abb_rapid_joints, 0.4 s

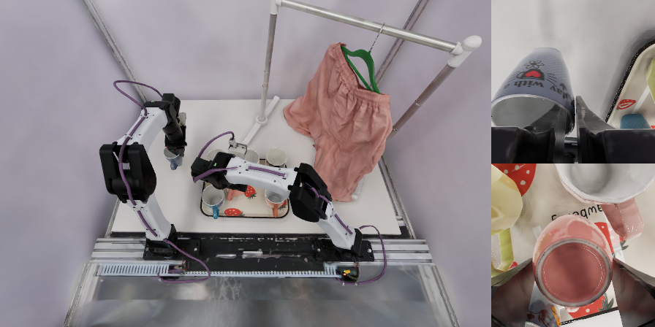R joints 67 131 115 -73 38 85, 243 81 96, 57 -20 -80, -31 -95 2, 76. L joints -1 109 90 -64 -3 -6, 354 304 115, 13 5 -99, 8 -100 -4, 9. Camera -112 16 856, 49 3 -87, 1 -100 -3
T_ROB_R: MoveAbsJ [66.7,130.6,115.5,-72.7,37.9,84.8], vmax, fine, tool0;
T_ROB_R: g_MoveTo 76.1;
T_ROB_L: MoveAbsJ [-1.5,108.8,90.2,-63.8,-3.5,-5.7], vmax, fine, tool0;
T_ROB_L: g_MoveTo 8.8;

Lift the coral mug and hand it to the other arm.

T_ROB_R: g_MoveTo 34.5;
T_ROB_L: MoveAbsJ [-1.5,110.0,83.2,-55.9,-3.3,-4.6], vmax, fine, tool0;
T_ROB_L: g_MoveTo 0.0;
